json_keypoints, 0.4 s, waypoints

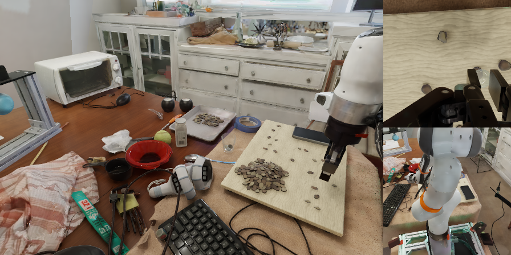R 320 -23 99, 0 0 -100, 8 100 0, 17. Camera 382 535 501, 46 -73 -51, -85 -53 0
{"arm": {"points": [319.5, -22.4, 218.5, 318.6, -41.5, 98.6, 321.5, -4.5, 98.4]}}

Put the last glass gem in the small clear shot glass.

{"arm": {"points": [463.0, -90.2, 223.8, 462.6, -100.4, 103.9, 463.6, -80.4, 103.8]}}
